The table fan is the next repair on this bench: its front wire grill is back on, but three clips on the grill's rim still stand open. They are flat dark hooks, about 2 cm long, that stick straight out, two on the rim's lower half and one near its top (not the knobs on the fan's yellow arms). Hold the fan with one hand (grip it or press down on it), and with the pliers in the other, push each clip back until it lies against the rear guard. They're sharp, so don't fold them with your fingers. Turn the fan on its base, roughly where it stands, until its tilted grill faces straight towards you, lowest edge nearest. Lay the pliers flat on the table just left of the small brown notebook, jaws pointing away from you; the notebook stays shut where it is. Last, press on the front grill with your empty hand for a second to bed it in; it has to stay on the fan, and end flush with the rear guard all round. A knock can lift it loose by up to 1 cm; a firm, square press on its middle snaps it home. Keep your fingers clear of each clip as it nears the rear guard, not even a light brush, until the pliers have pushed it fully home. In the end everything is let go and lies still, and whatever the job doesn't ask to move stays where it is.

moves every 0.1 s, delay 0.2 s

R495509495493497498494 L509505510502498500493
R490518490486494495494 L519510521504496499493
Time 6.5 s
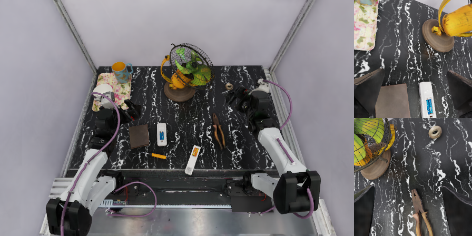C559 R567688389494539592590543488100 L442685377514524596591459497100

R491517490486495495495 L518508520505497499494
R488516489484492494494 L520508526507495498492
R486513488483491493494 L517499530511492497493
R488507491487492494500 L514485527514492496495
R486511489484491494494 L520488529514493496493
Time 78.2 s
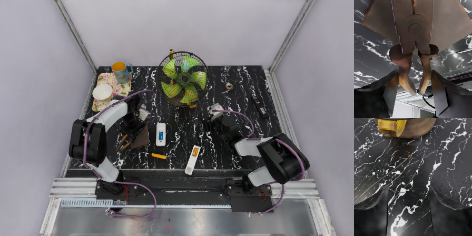C559 R536718381456529585587489549060 L437723354498600495580499441050

R472476518512506517500 L480494504504477500490
R483467518512506514500 L479496504504474500490
R493464516511505512500 L478497505503472500490
R495470513509504509500 L478499505503470500490
R494475511507503507500 L480502505503472500490
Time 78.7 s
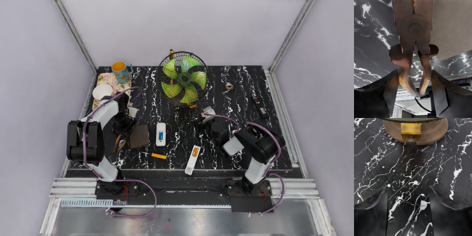C559 R524722382456520588589496545060 L427725355499600496594500465050

R495478510506503506500 L482506505502473500490
R495481508505502505500 L489516504501480500490
R496488504504501503500 L495523504500486500490
R498494500 L500523504501492500490
R499498499 L501520505502495500490
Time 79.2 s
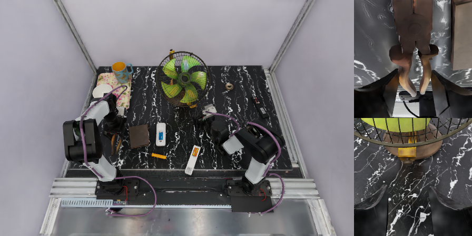C559 R523716386458512590591499542060 L419729355500600497600500494050

L500512507503496501490
L500507509504497501490
L500502508503497501490
L500501506502497500490
L500500506502497500490
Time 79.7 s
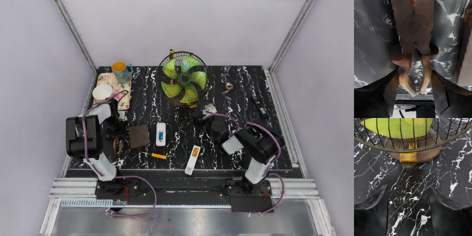C559 R523715386458510590591500542060 L419736354500600496600500497050

L500500506502497500490
L500500506502497500517
L500500506502497500517
L500500505502497500516
L500499503
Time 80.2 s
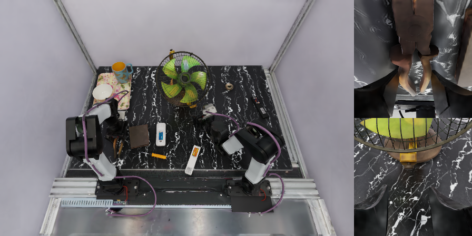C559 R523715386458510590591500542060 L419736355500600496600500498057

hold
hold
hold
L501484499
L501469500
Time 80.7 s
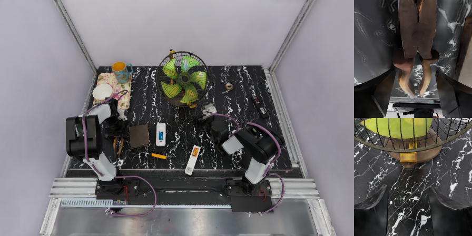C559 R523715386458510590591500542060 L419736356499600498600501500066

L501462501
L506454504503501500500
L511451504505501500500
L513455502505501500500
L520457507508501500500
L526460510510501500500
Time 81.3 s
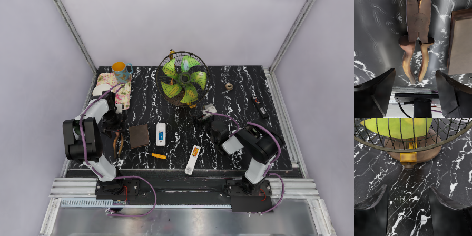C559 R523715386458510590591500542060 L419725359499600502600501501066

L530460515512501500500
L531459519514500500500
L529459521516499500500
L528459521516499500500
L519468514512499501500
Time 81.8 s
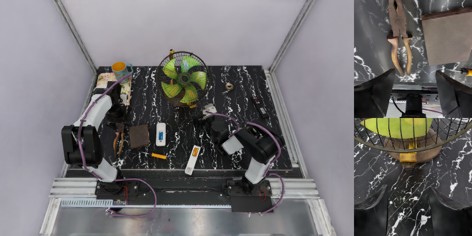C559 R523715386458510590591499542060 L429712365500599513600500500066

L519467516513499501495
L519466517514499502495
L523461521516499502500
L518467517514499502500
L517466518515499502500
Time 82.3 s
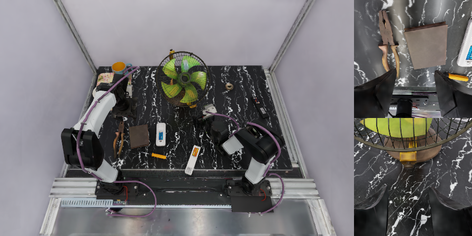C559 R523715386458510590591499542060 L437704371501597525600499500062

L518466519515498502500
L523459524518499502500
L519465520516499502500
L518468521516498502500
L518470523516498502500
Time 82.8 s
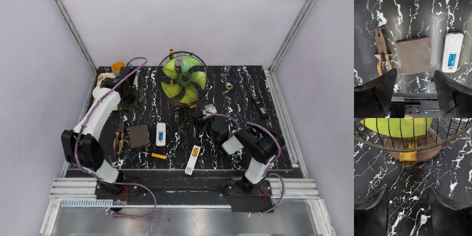C559 R523715386458510590591499542060 L447692379501591540600499499062

L524463529518498502500
L520467526516499501500
L520467528517498501494
L519468527517498501494
L523464529518498502500
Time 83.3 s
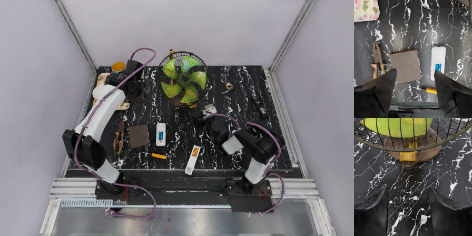C559 R523715386458510590591499542060 L454683385501585552600500499061

L521467526517499501500
L518470524516498501500
L513473521514498501500
L513473521514498501500
L514474520514498500500
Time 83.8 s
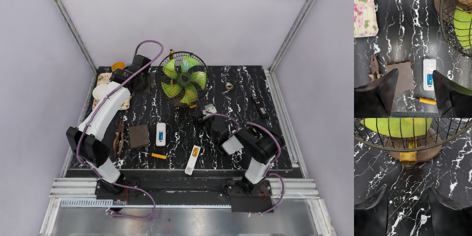C559 R523715386458510590591499542060 L461675391500578562600501499056

L512477517513498500500
L510478515512498500500
L509479515511499500500
L509479514511499500500
L509479514510499500500
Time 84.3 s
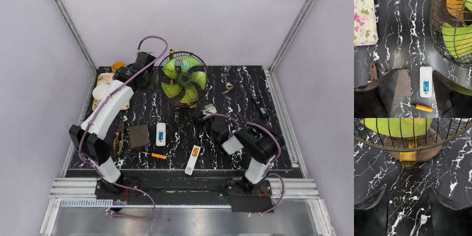C559 R523715385458510590591499542060 L464671395499574568600501500056

L510479513510499500500
L508481512509499500500
L506484509508499500500
L504486507508499500500
L504486507507499500500
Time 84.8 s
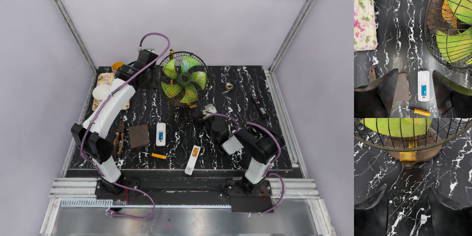C559 R523715385458510590591499542060 L466669397499571570600501500056

L504486507507499500500
L504487507507499500500
L504488506507499500500
L503491505505499499500
L501494503503499499500
L499496501
